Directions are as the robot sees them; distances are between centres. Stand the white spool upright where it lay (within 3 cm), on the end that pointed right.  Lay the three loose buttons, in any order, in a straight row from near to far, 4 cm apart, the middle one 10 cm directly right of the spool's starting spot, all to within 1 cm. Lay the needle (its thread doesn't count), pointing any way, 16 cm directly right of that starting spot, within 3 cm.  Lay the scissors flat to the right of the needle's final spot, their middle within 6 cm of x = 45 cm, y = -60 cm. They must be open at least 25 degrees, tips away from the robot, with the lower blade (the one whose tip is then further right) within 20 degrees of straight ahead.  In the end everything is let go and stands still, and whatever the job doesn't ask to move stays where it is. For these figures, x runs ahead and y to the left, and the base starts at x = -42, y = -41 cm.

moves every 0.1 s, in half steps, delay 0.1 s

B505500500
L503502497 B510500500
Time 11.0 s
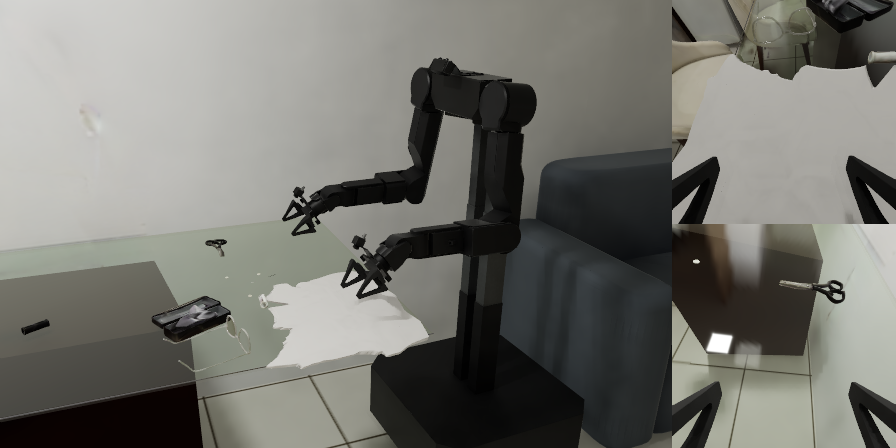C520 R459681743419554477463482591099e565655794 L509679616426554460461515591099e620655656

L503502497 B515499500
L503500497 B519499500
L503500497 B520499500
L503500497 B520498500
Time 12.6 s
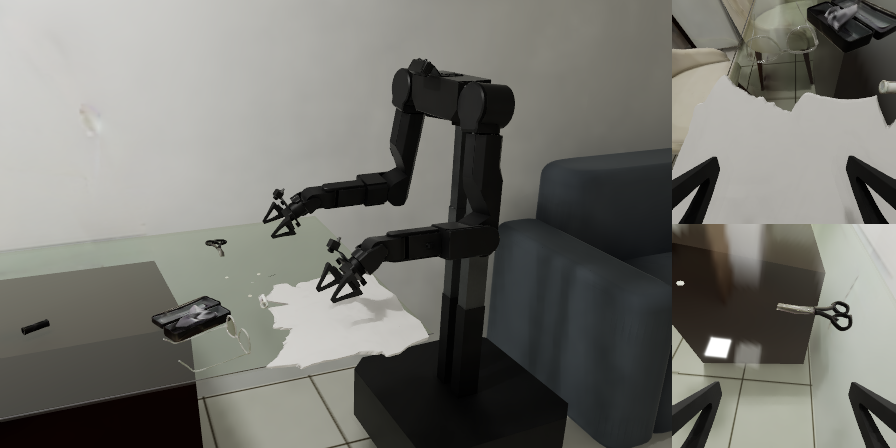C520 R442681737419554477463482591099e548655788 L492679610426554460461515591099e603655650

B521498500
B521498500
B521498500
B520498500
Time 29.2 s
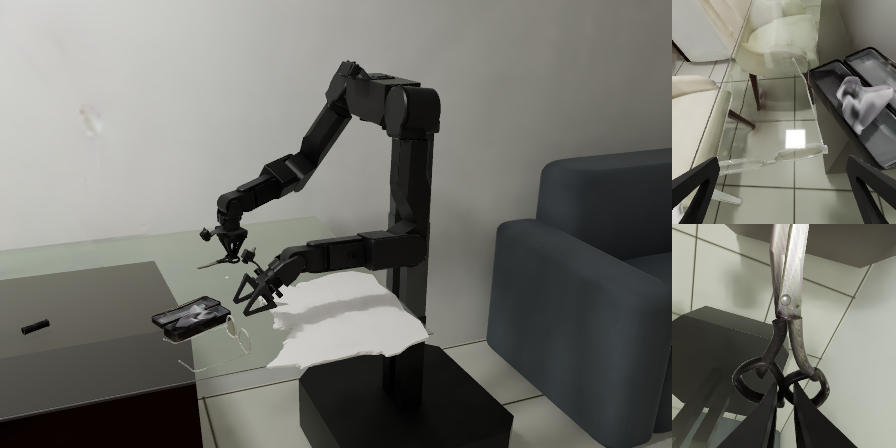C520 R417696711500600498437501578012e458636777 L441679593426554460461515591099e551655633

R502518505e484486502
R503518503e480482502
R499512508
R499508508
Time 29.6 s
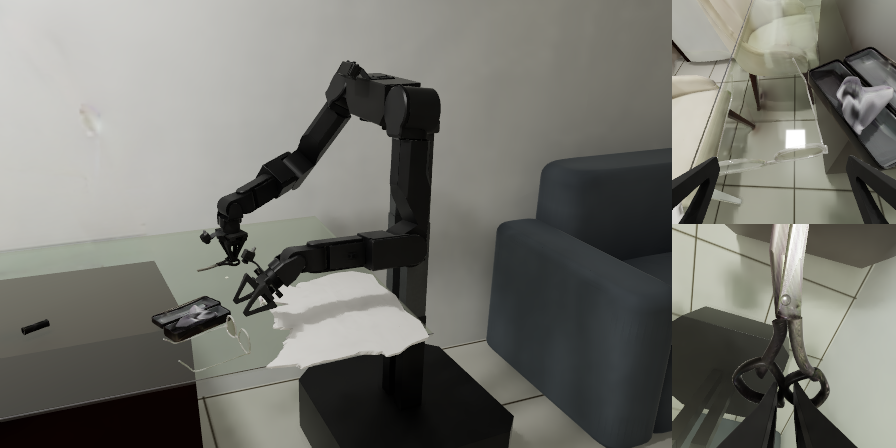C520 R417698711501600498437502578012e456634777 L441679593426554460461515591099e551655633

R503508503
R503508503
R503506503
R503506503
R503506503
R503504503
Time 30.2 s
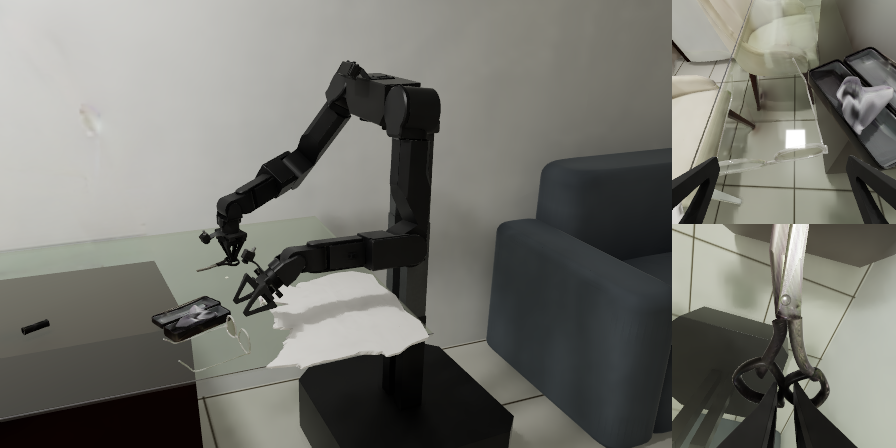C520 R417698711501600499438501578012e456633777 L441679593426554460461515591099e551655633

hold
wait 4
R502502501500500500540
R500500500500500500540
R500500500500500500540
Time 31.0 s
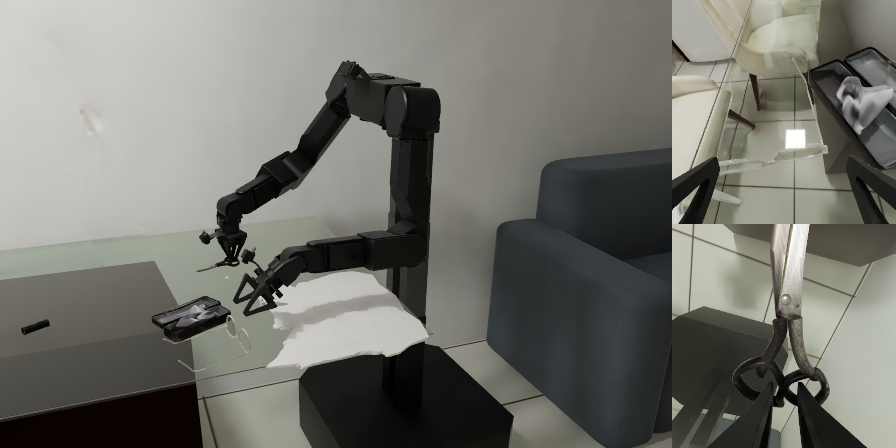C520 R417698711501600499438501578029e456633777 L441679593426554460461515591099e551655633

R500500500500500500540
R500500500500500500535
R500500500500500500521
R500500500500500500506
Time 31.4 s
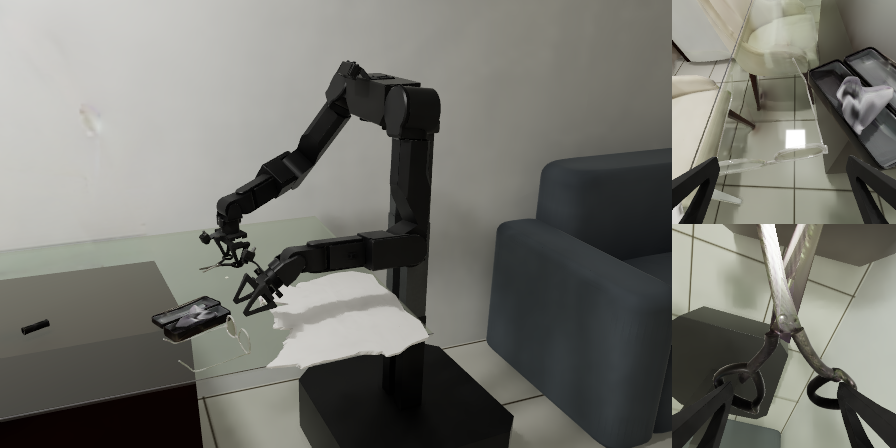C520 R417698711501600499438501578084e456633777 L441679593426554460461515591099e551655633

hold
hold
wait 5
R501500498500500500493
R501500498500500500493
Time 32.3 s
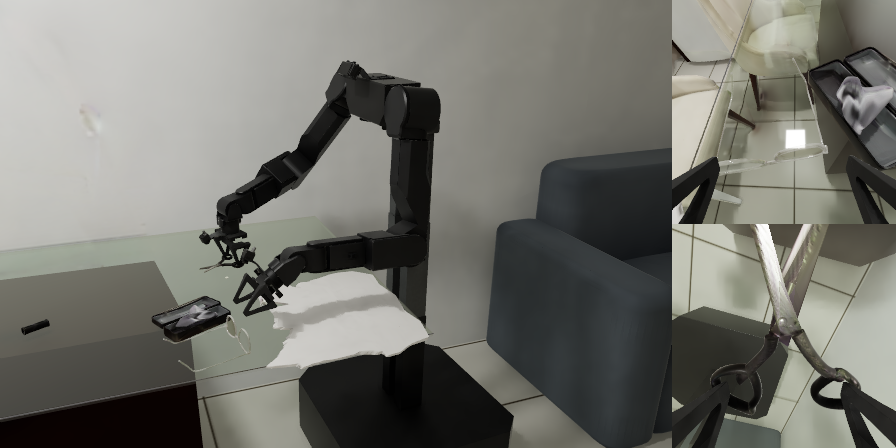C520 R417698711501600499438501578084e456633777 L441679593426554460461515591099e551655633

R501500498500500500495
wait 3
R501496498
R501490498
R500478494
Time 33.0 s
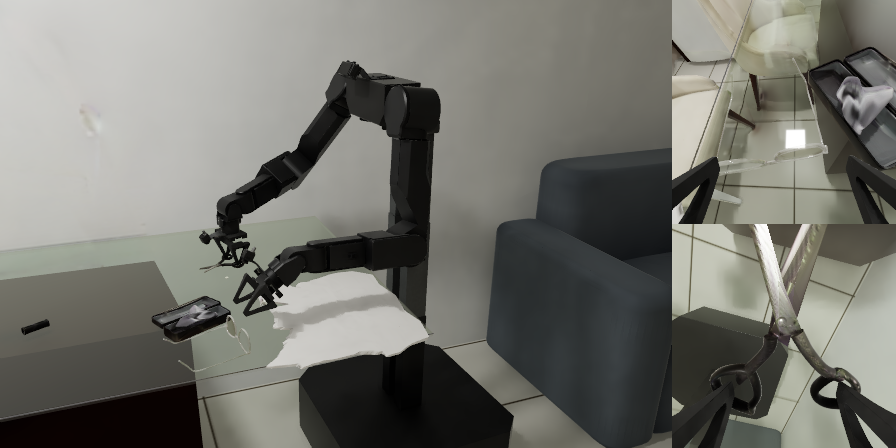C520 R417698711501600499438501579080e456633777 L441679593426554460461515591099e551655633

R500466489e476476505
R496460464498498504486e465474485
R489456443500496504486
R493470449497498503493
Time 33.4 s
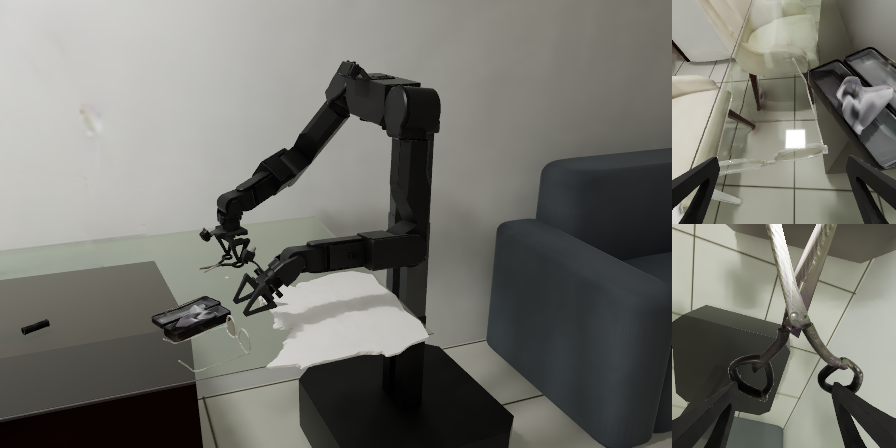C520 R417694709501600501439500579069e452631776 L441679593426554460461515591099e551655633

R502486432495496502484
R504496428499498502483e471486440
R500492416499498502491e463480428
R496490416499496502484
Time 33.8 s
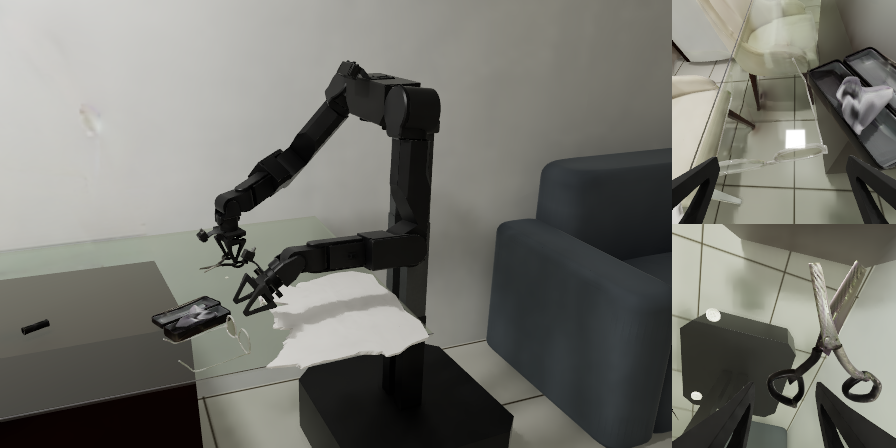C520 R418692698501600500439500579047e449630768 L441679593426554460461515591099e551655633

R499498428498500499484
R504504439501500498491
R499500454e480480455
R494502463e477476462
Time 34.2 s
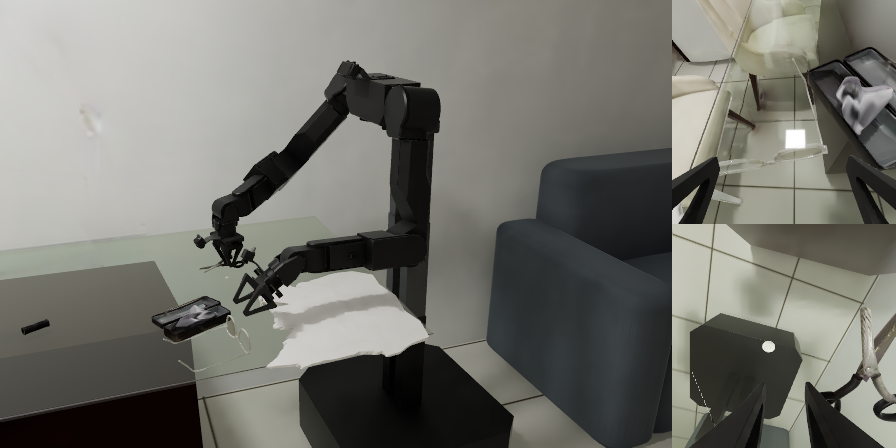C520 R419692686502600500438501579030e445628757 L441679593426554460461515591099e551655633

R492504473
R498510473
R505508476
R504508484
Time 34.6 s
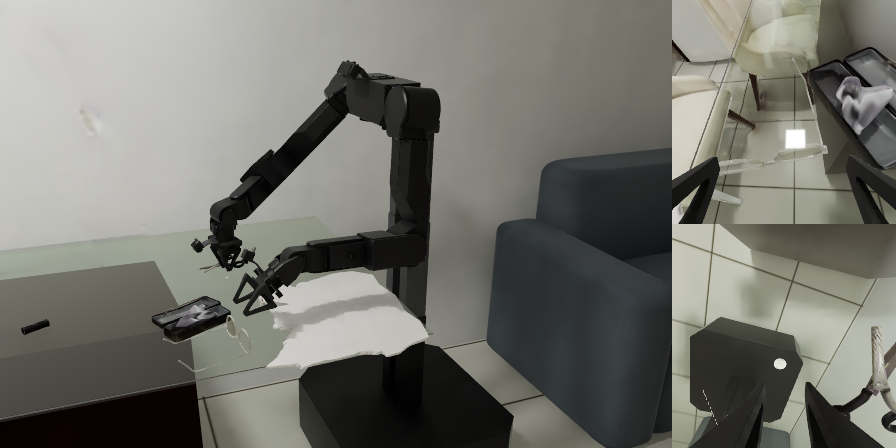C520 R417693682500600501438500579030e443626752 L441679593426554460461515591099e551655633

R502510490e487484490
R504514491e488484488
R493506497
R490504498
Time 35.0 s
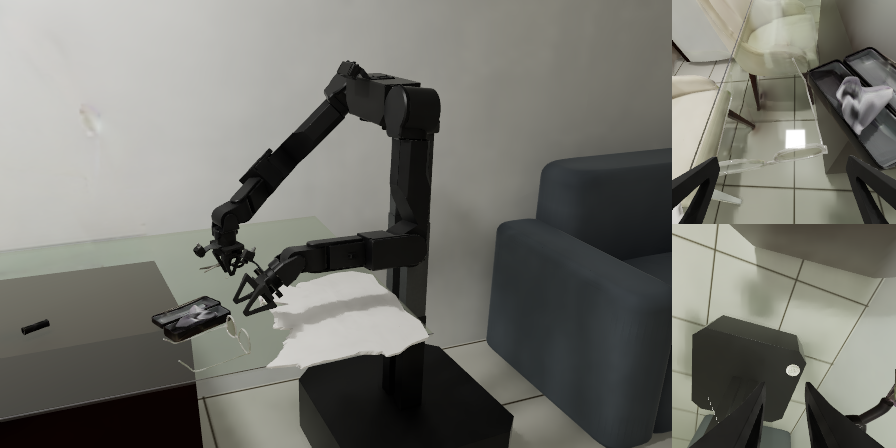C520 R419696681501600500438500579030e442625750 L441679593426554460461515591099e551655633

R493504495
R496502494
R499498491e494492493
R500498489e494492493
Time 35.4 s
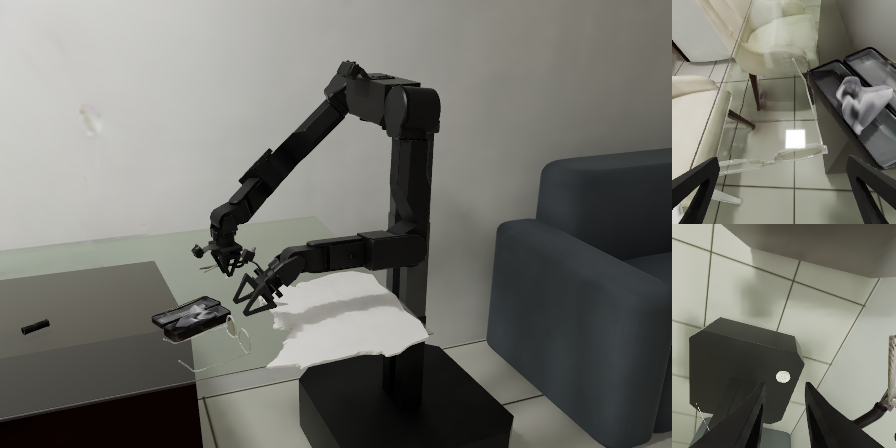C520 R418697682501600501439500579030e442625750 L441679593426554460461515591099e551655633

R497494492
R495492491
R497494492
R500496494
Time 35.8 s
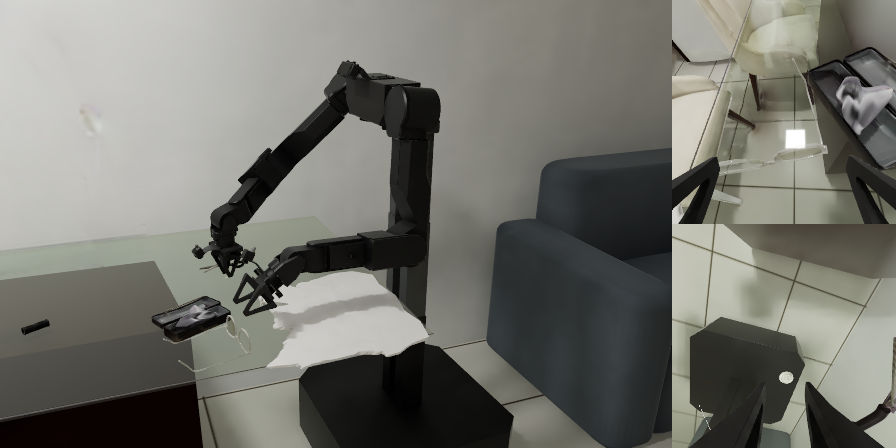C520 R418697681501600501438500579030e442624750 L441679593426554460461515591099e551655633

R500498494
R502500496
hold
hold
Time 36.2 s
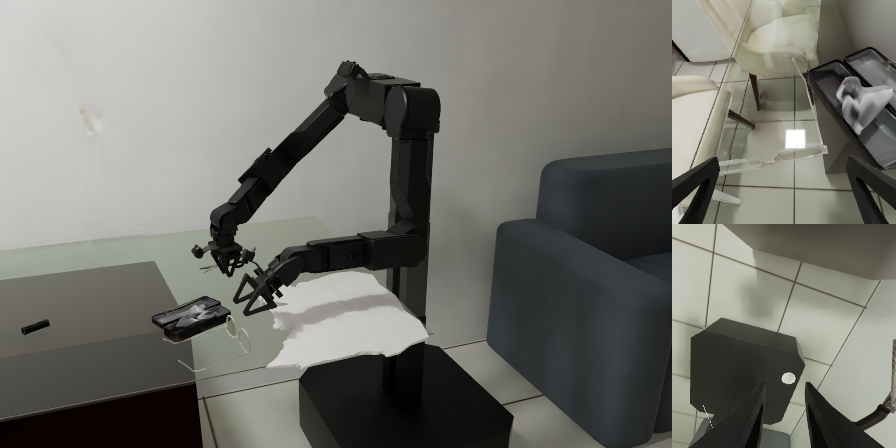C520 R418697681501600500438500578030e441624749 L441679593426554460461515591099e551655633

hold
R501502503
R500504506
R500510506
R501514509
R501516509
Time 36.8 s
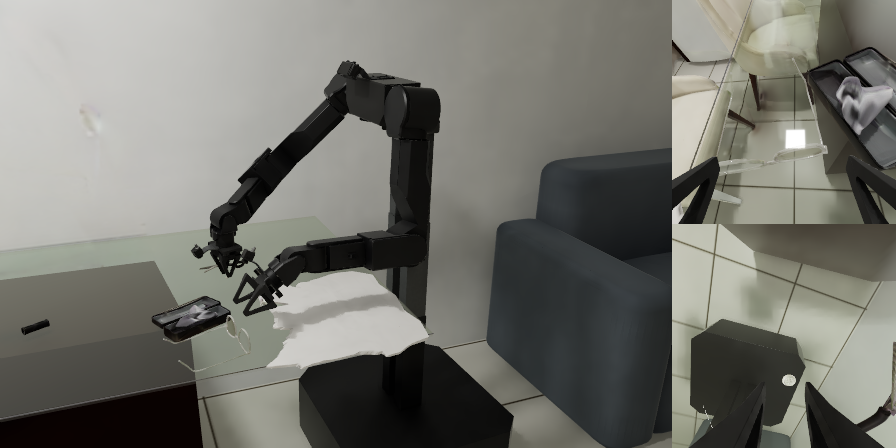C520 R417697680500600500438500578030e441624749 L441679593426554460461515591099e551655633

R504516506
R505516504e497496497
R508518501e497496497
R505514504
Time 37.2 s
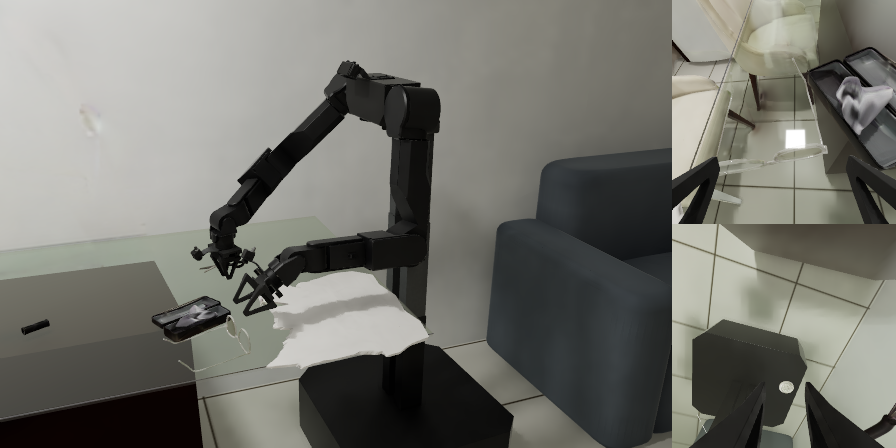C520 R417699681501600499438501579030e441624749 L441679593426554460461515591099e551655633

R500510504
R502510505
R502510505
R502510505
R502510505
R502510505
R502510505
R502510505
R502510505
R502510505
R502510505
R502510505
R502510505
R502510505
R502508505
R502506505
R502506505502500501469
R502506505500500500469
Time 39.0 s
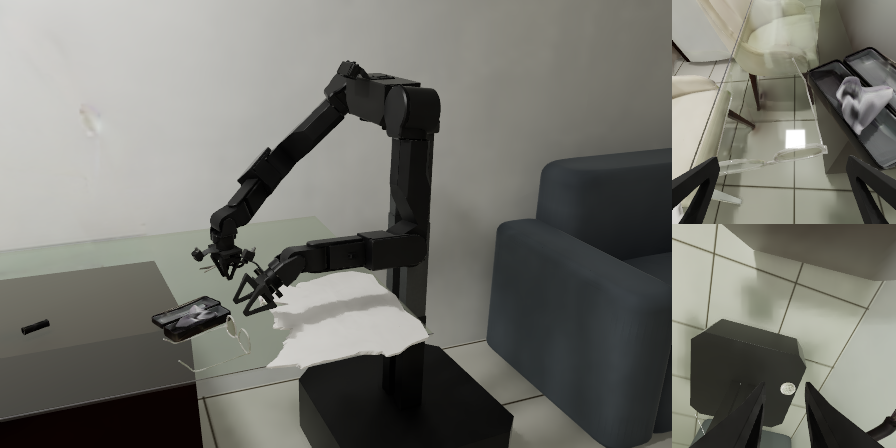C520 R417700681500600499439501579017e441623748 L441679593426554460461515591099e551655633

R505506504501500498483
R505506504501500498491
R504506506502500501491
R504506506503500499491
R503498503
R501492503
R501476503
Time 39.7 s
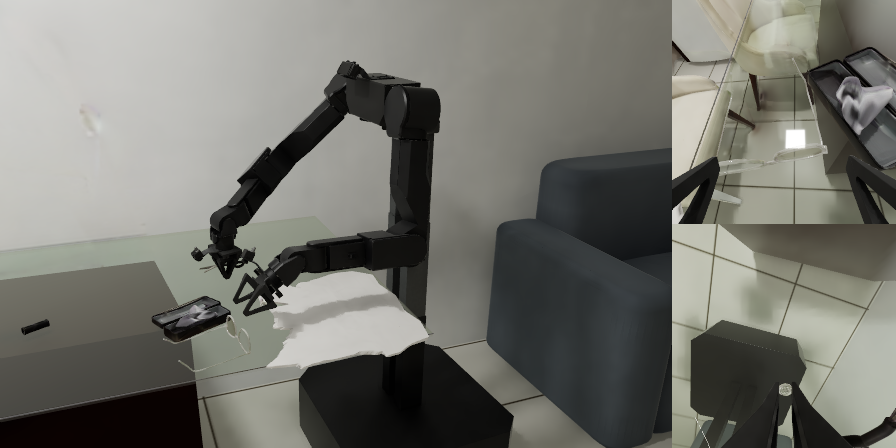C520 R417700681501600500439501579009e441623749 L441679593426554460461515591099e551655633

R499462502
R494458500
R485464505
R488480508e485478511
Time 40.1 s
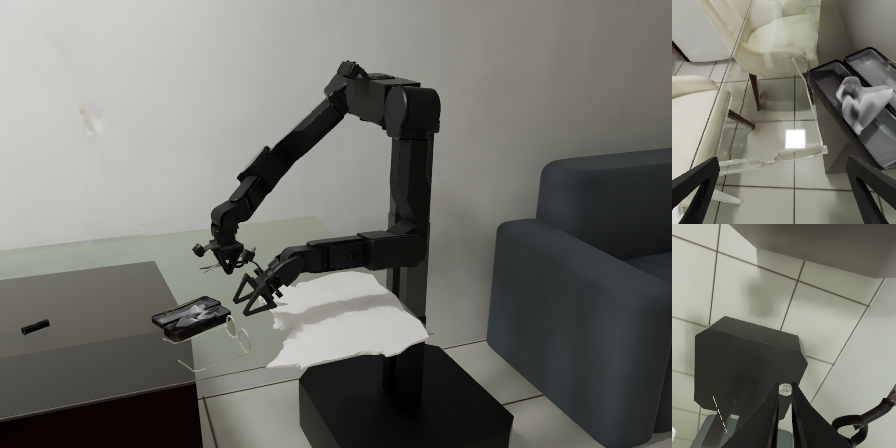C520 R419695680502600500438502579009e440622749 L441679593426554460461515591099e551655633

R491488507e488482508
R489490506
R491494507
R491494507
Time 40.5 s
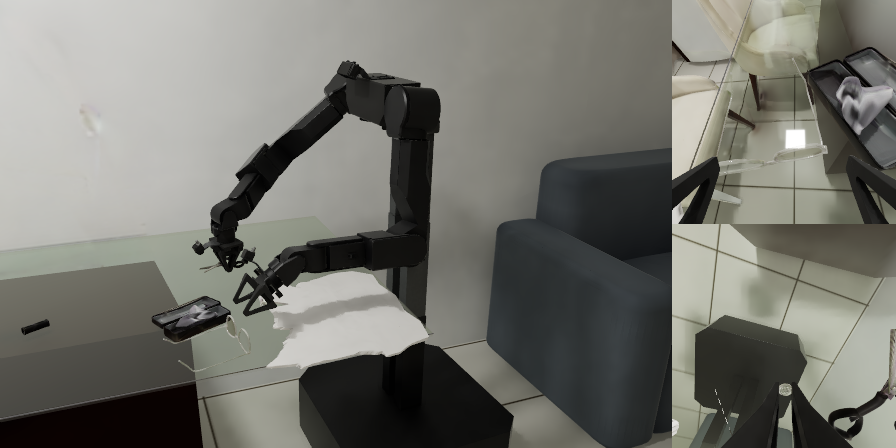C520 R419694680502600500438502579009e439620749 L441679593426554460461515591099e551655633

R491494507
R491494505
R495496502
hold
hold
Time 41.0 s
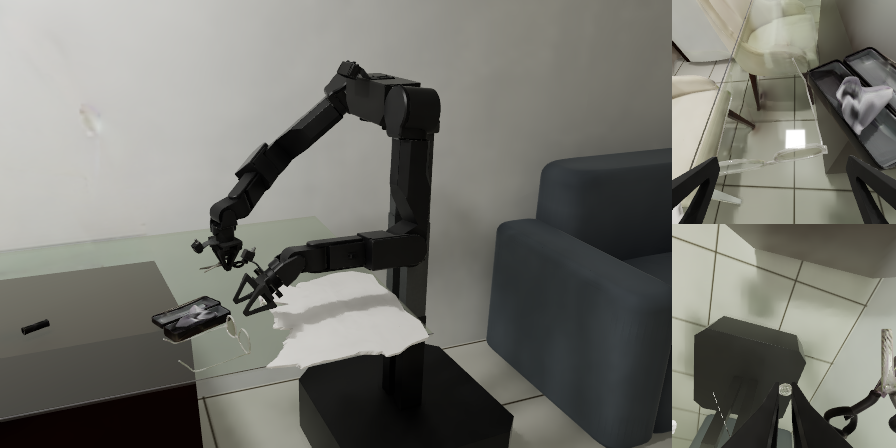C520 R418693681502600500438501579009e438619750 L441679593426554460461515591099e551655633

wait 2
R510500491
R523500481
R547498461
R567500443
R579500429495492496491
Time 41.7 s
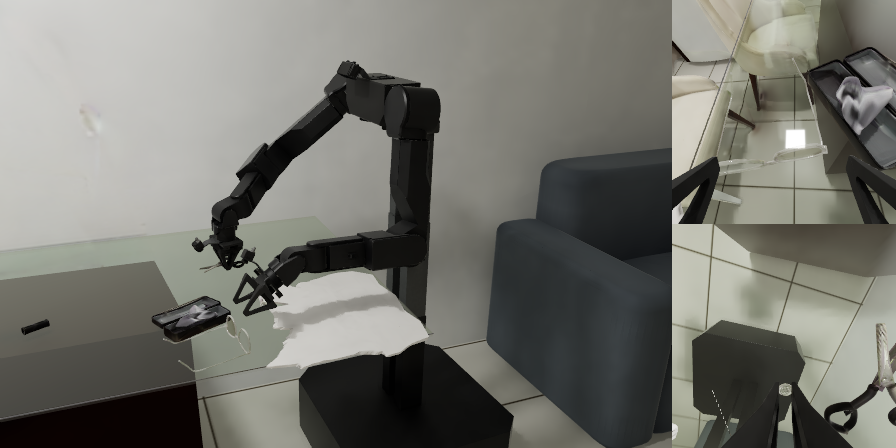C520 R419692680498600501441498581009e439620748 L441679593426554460461515591099e551655633

R583506430495492496491
R579514444e515512448
R575514449500496496491e513508447
R559508457500494496491
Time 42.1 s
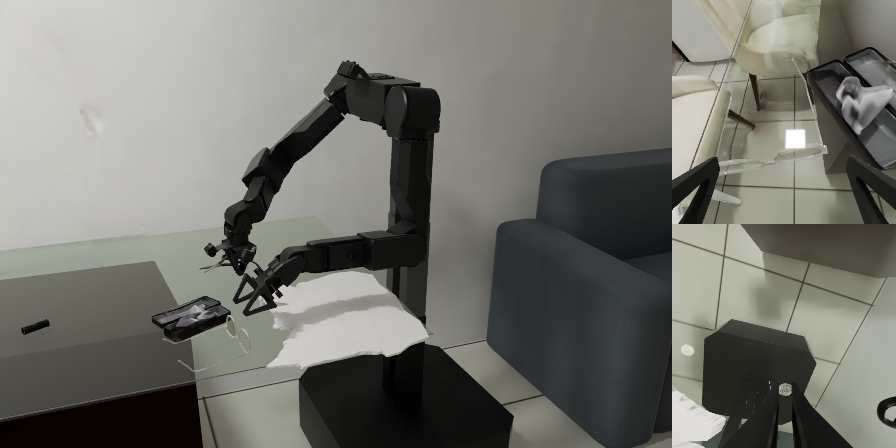C520 R431693670499600500440499580009e441622741 L441679593426554460461515591099e551655633

R543506459
R537512468
R536516470
R536520476
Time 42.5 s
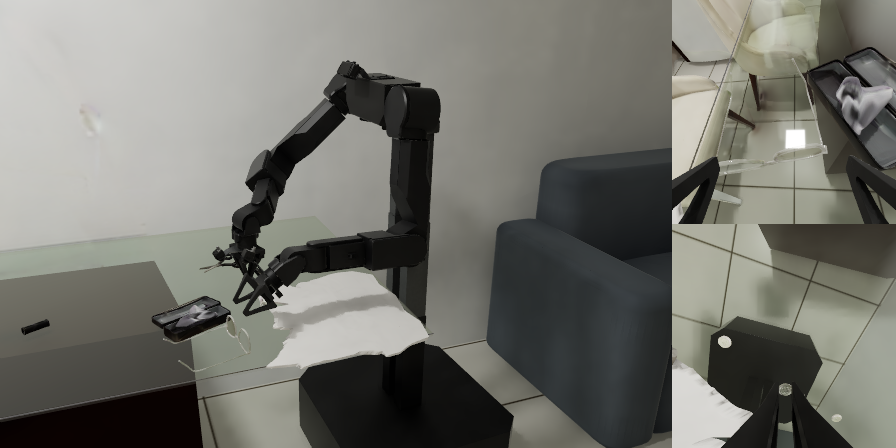C520 R436693664499600499438500579009e442622736 L441679593426554460461515591099e551655633

R530520486
R524522490e507502483
R518524492e505502483
R520522493
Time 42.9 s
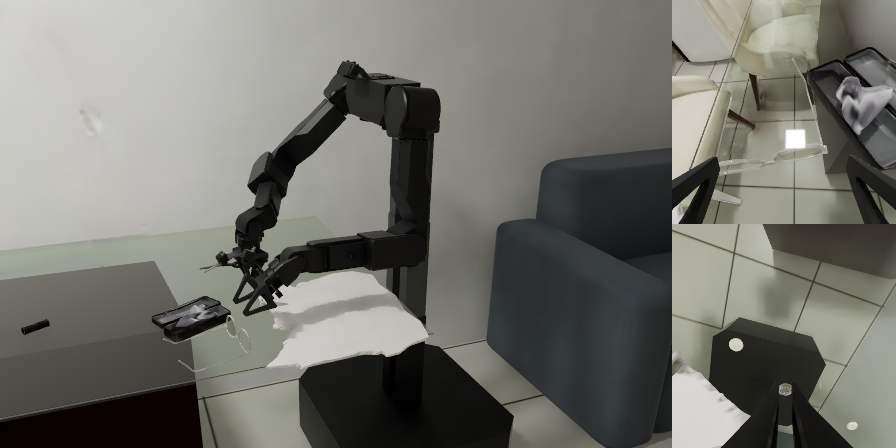C520 R439696663499600499438500579009e443623733 L441679593426554460461515591099e551655633

R512514488
R516514487
R518514488
R520512489
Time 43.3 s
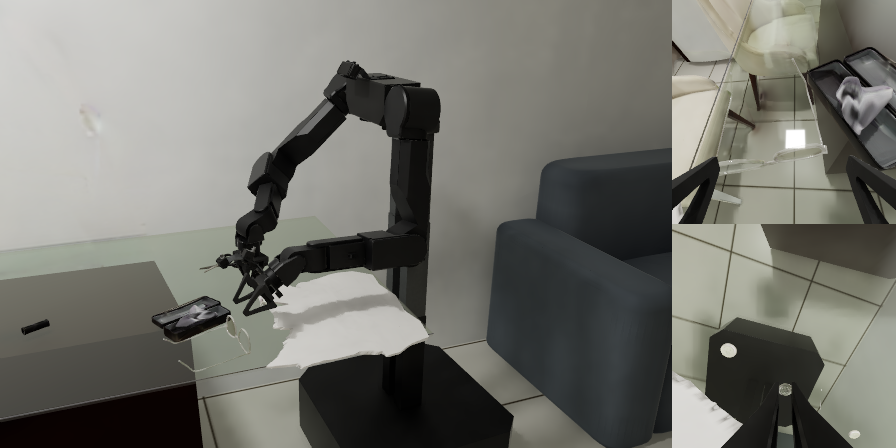C520 R438698663498600500438499579009e444623732 L441679593426554460461515591099e551655633

R522510489
R522508489
R522508488
R522508488
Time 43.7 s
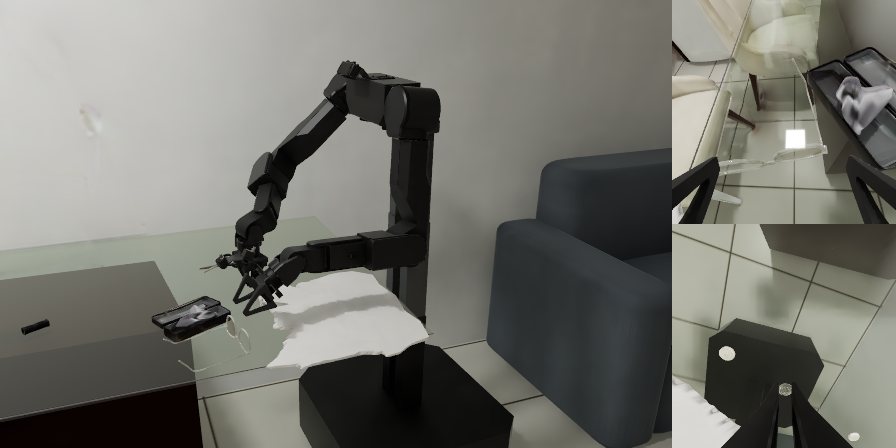C520 R438698663498600500438499579009e444624732 L441679593426554460461515591099e551655633

R518506492
R509504499
hold
hold
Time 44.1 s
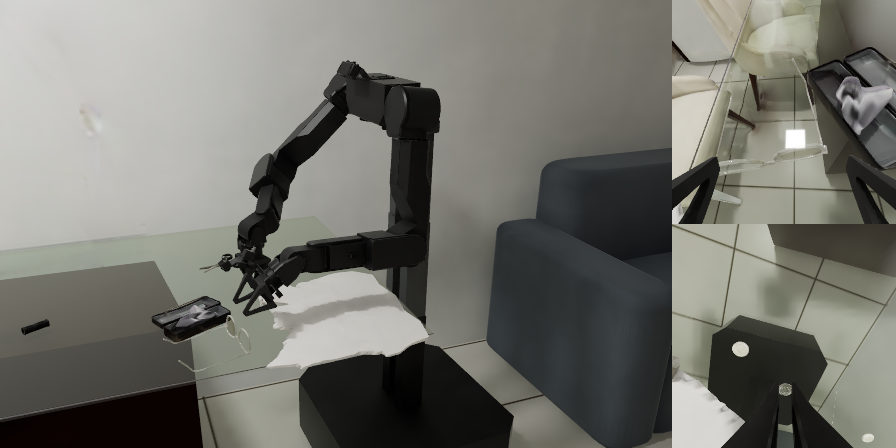C520 R441699661500600500438500578009e445624731 L441679593426554460461515591099e551655633

hold
R500502500500502500515
R500502500500500500515
R500500500500500500513
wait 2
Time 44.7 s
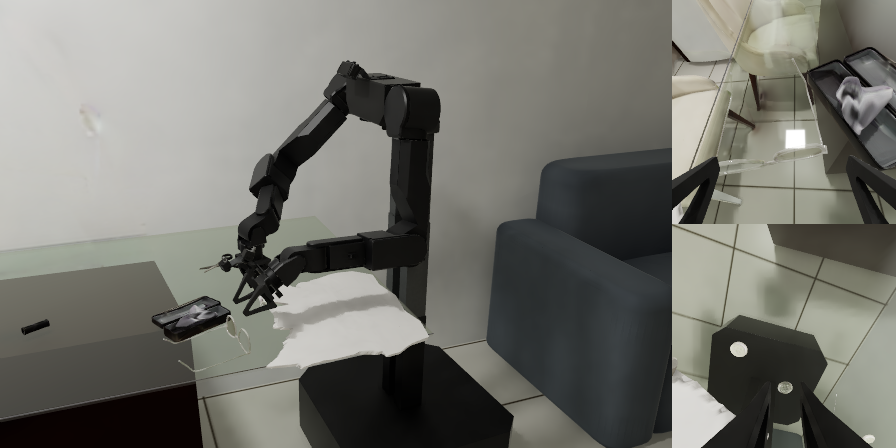C520 R441699662500600500438500578022e445624731 L441679593426554460461515591099e551655633

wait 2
R501492498
R501486498
R504468510
R507454525
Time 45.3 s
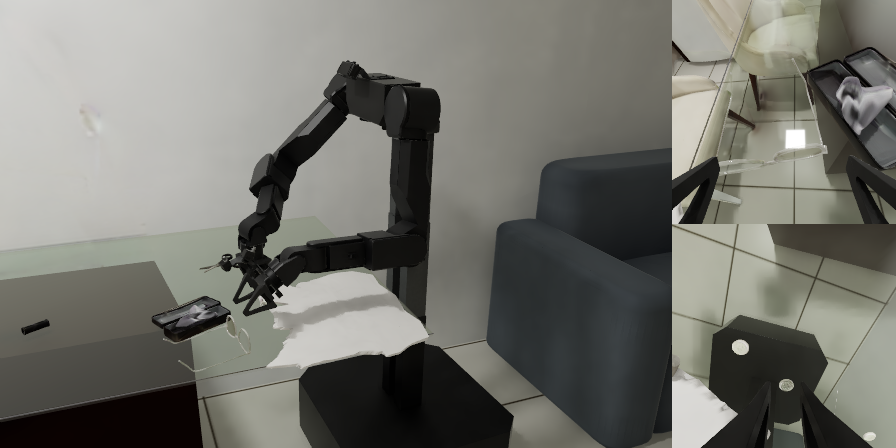C520 R442698662501600500439501579022e445624732 L441679593426554460461515591099e551655633

R508458549499494502500
R502468568500492504500
R504478564500494506500
R510488558498494504500
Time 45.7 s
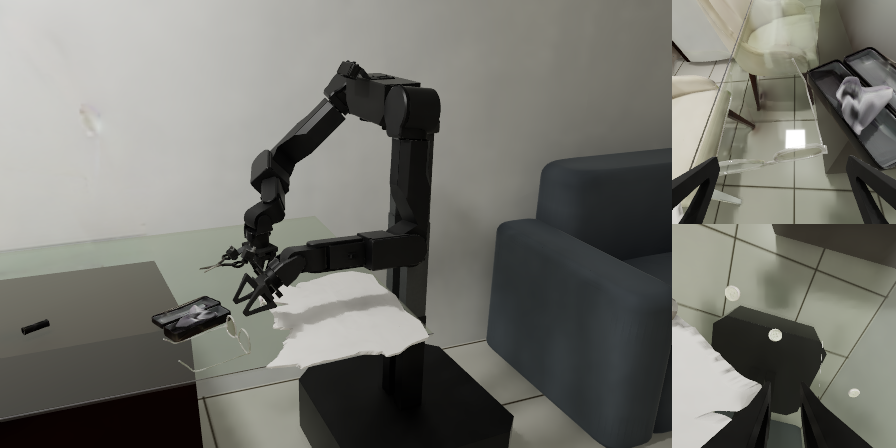C520 R446692670502600500437501578022e442623740 L441679593426554460461515591099e551655633

R516498554499494502500e489490547
R518506557e492492546
R514506551
R506508533499496502500
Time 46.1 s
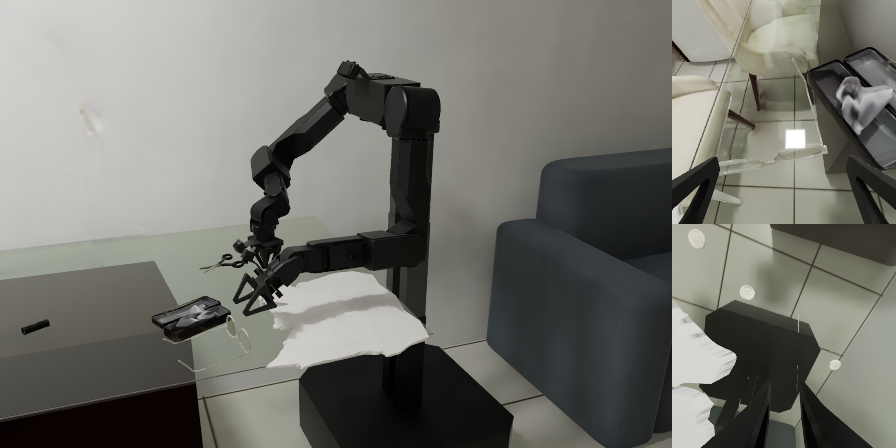C520 R449691679501600499435501576022e440622748 L441679593426554460461515591099e551655633

R507518529
R507522531
R501518524
R496516516
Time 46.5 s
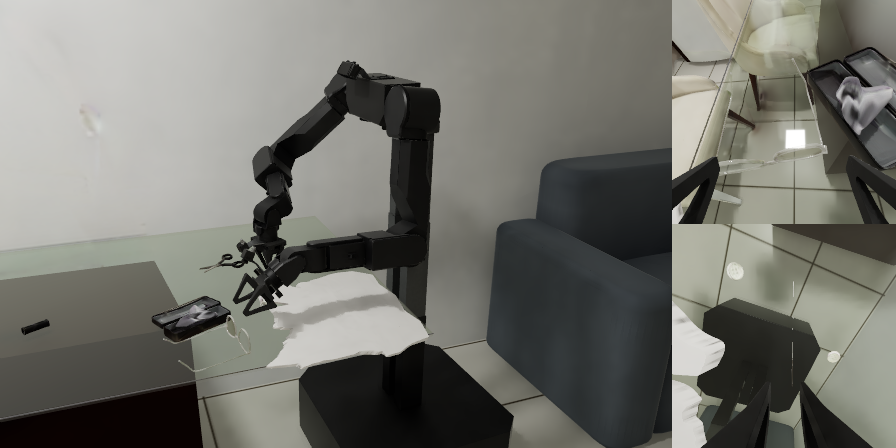C520 R450694682502600499434502575022e441623751 L441679593426554460461515591099e551655633

R495518513
R495520513
R493518512
R492516510
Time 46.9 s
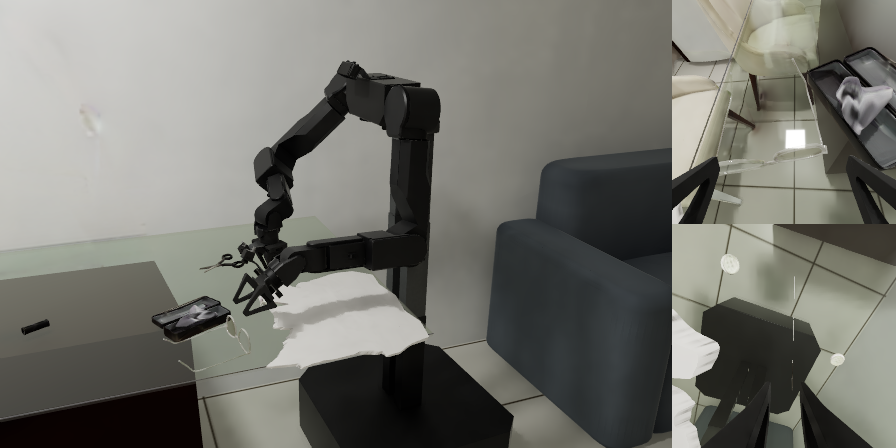C520 R451696683502600498434502575022e442624752 L441679593426554460461515591099e551655633

R494510508
R494508508
R494504508
R494504508
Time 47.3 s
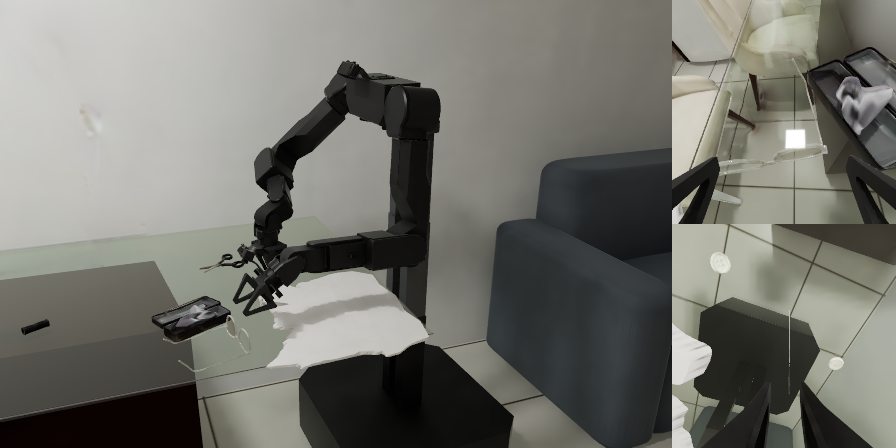C520 R450697683501600499434502575022e442625752 L441679593426554460461515591099e551655633

R495504507
R495504507
R496504505
R496502505
R497502503
R497500503
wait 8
R501502503500498500500
R503506503500496500500
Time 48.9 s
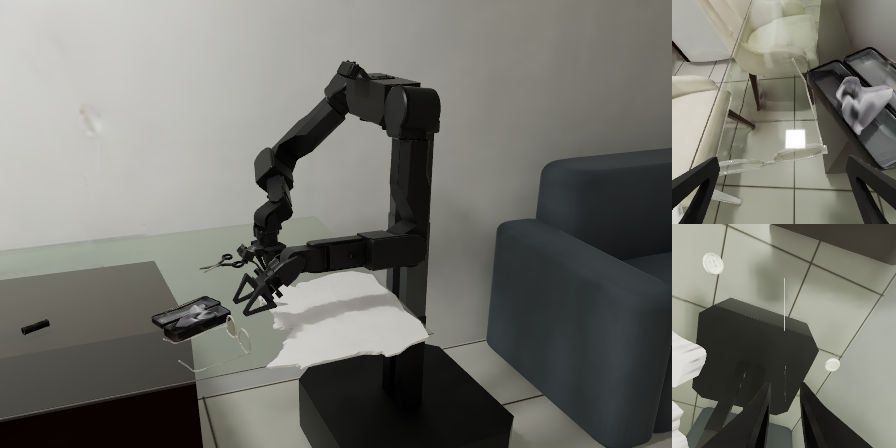C520 R450698684501600499434501575022e442625752 L441679593426554460461515591099e551655633

R503508503
R505510504
R503514503
R501514503
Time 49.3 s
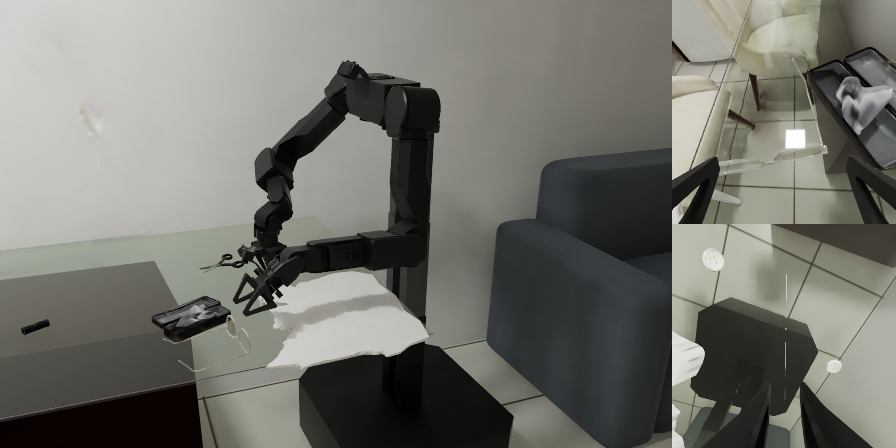C520 R450698684501600499433502574022e442625753 L441679593426554460461515591099e551655633

R501512503
R503506499
R503504499500500500495
R503506499500500500495
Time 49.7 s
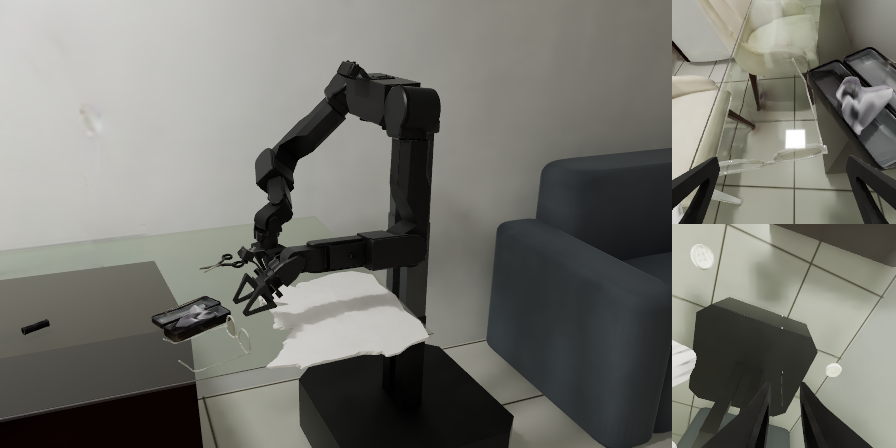C520 R450700684501600499433501574022e443625753 L441679593426554460461515591099e551655633

R503506497500500500492
R506504496501498498492
R506504496501498498493
R508504497501498498495
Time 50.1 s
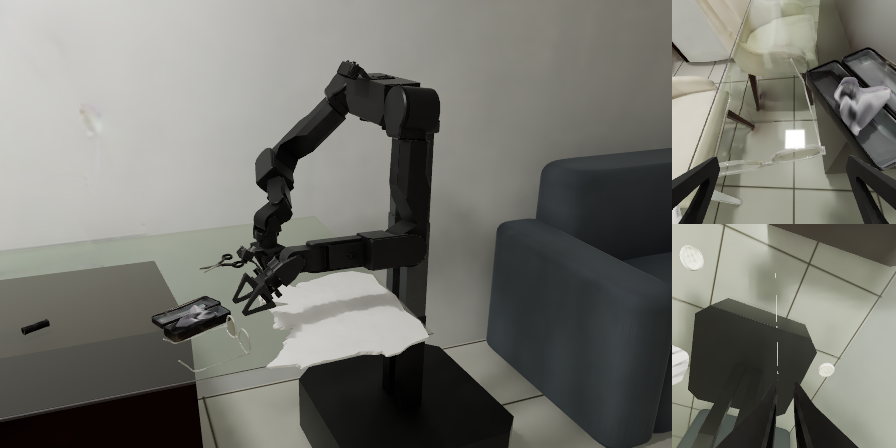C520 R449700685500600499434501575012e443625754 L440679593426554460461515591099e551655633

R508506497501498498495
R509506495501498498495
R512506492501498498495
R515506491
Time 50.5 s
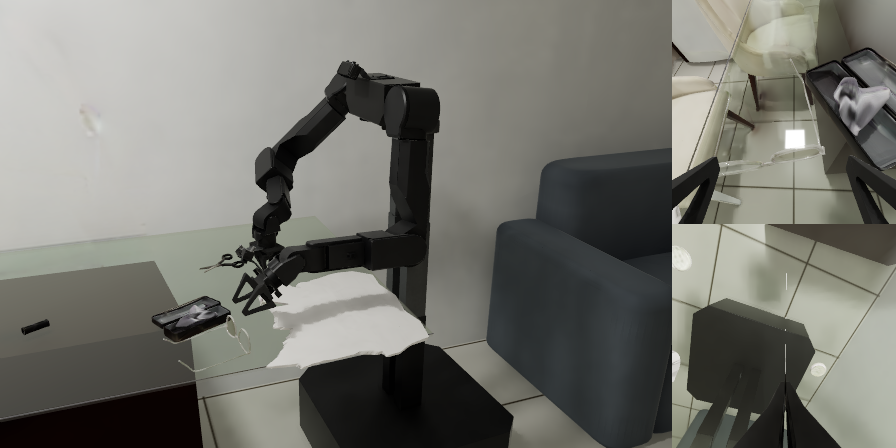C520 R448700686500600500434500575001e443625755 L440679593426554460462515591099e551655633

R515506491
R515506491
R515506491499498497506
R515500491
R512492492
R508476497
R501462503
R494460504
R481464505
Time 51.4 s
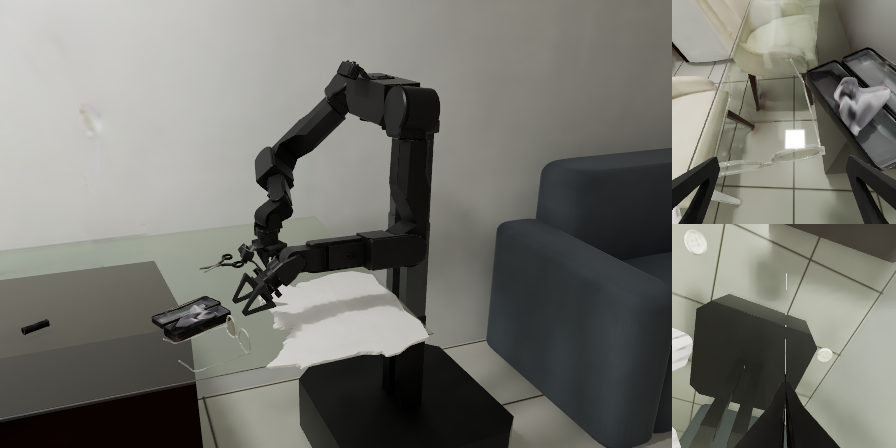C520 R450697687502600500433501575000e442624755 L440679593426554460461515591099e551655633

R487478499
R494486493
R496490494
R497490492
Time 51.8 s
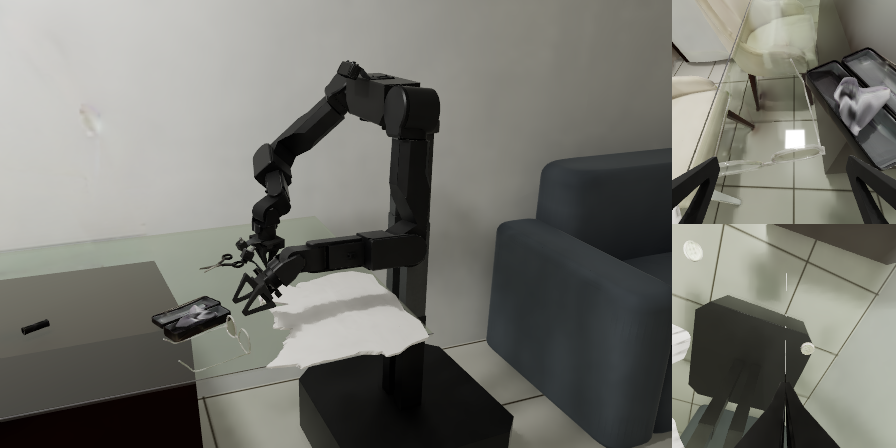C520 R448694688501600500433501575000e441622757 L440679593426554460461515591099e551655633

R496490494
R496490494
R496492494
R497496497
hold
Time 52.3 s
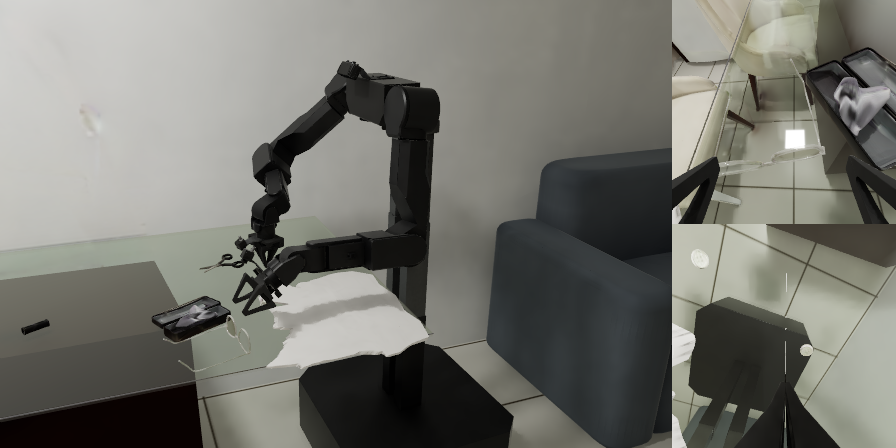C520 R447693687500600499433501574000e440621757 L440679593426554460461515591099e551655633

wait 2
R494498489
R484496481
R463498463
R458502450
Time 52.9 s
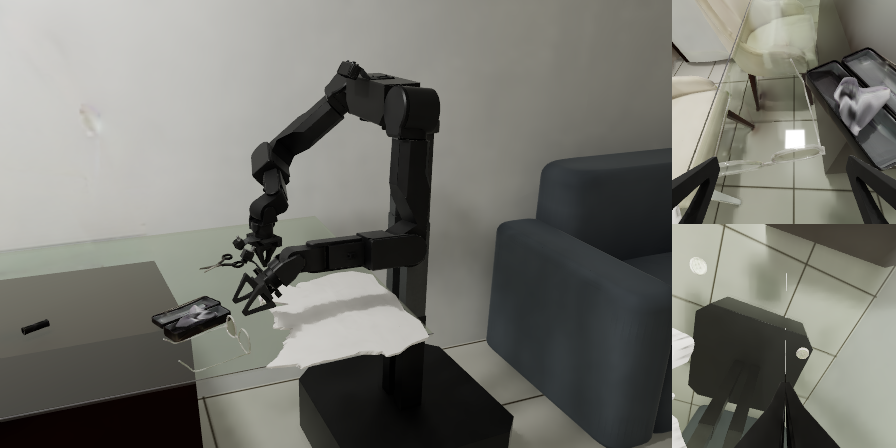C520 R445693687501600500433501574000e439621756 L440679593426554460461515591099e551655633

R459502447
R474502468
R481510477
R484514476
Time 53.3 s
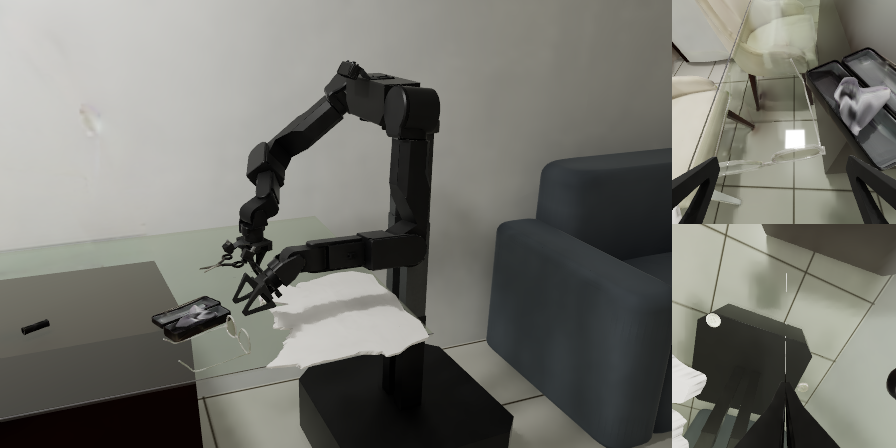C520 R439693680500600500433500574000e438619750 L440679593426554460461515591099e551655633

R484514472
R486510475
R490506483
R495508487
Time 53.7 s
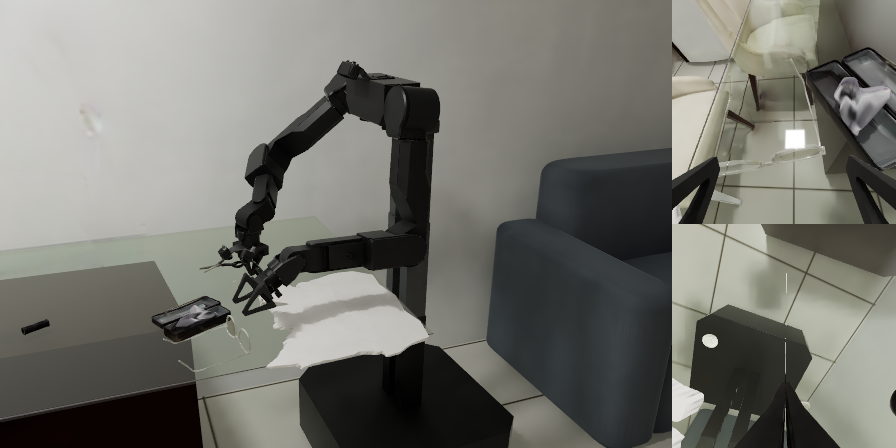C520 R437696678501600501433500574000e439620747 L440679593426554460461515591099e551655633

R499510487
R503514486
R507514488
R509514489
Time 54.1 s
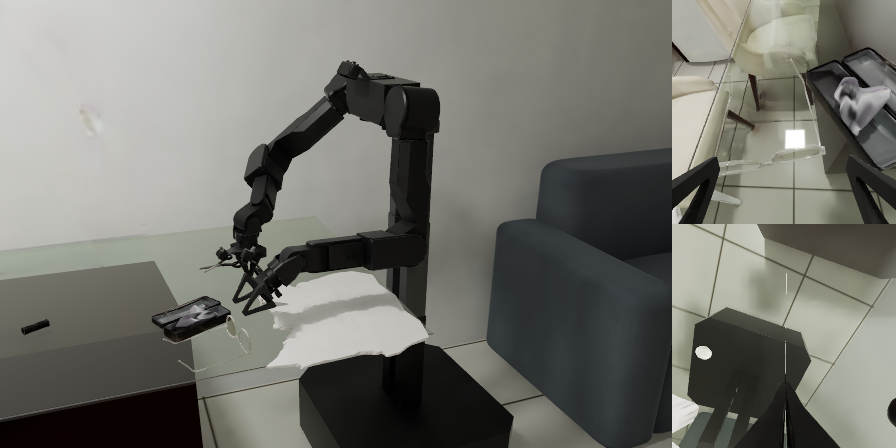C520 R435697677500600500433500574000e439620746 L440679593426554460461515591099e551655633

R510514491
R512512492
R514510493
R514510493
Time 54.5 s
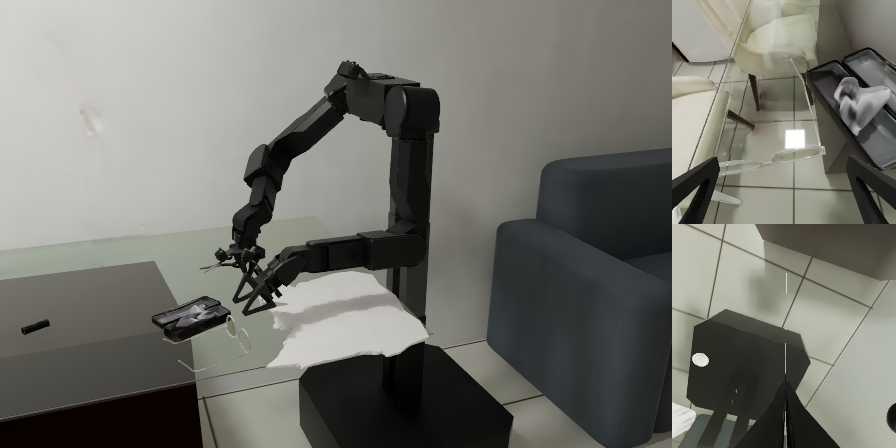C520 R434698677499600500433499574000e439620746 L440679593426554460461515591099e551655633

R515510491
R513508495
R506504496
hold
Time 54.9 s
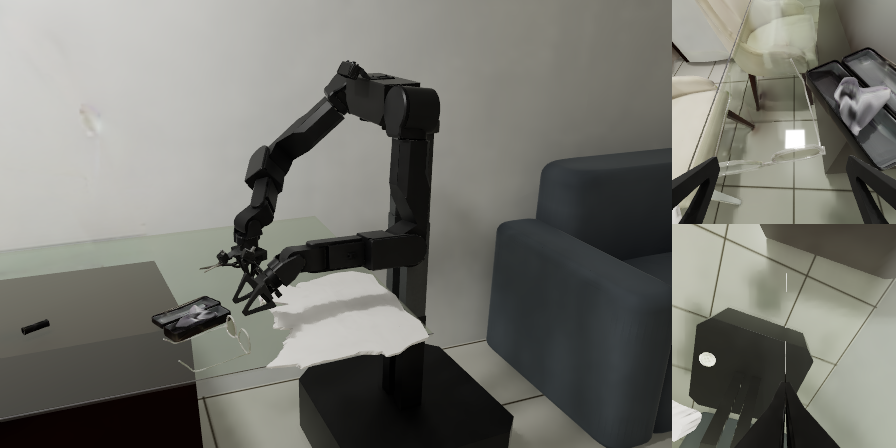C520 R436699676500600500433500574000e440621745 L440679593426554460461515591099e551655633

hold
hold
hold
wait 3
R500500500500500500514
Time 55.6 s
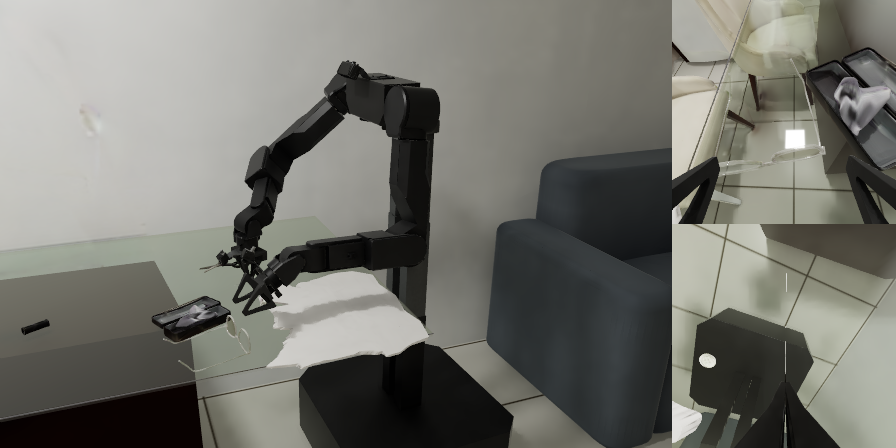C520 R436699676501600500433501574000e440621745 L440679593426554460461515591099e551655633

R500500500500500500514
R500500500500500500509
hold
hold
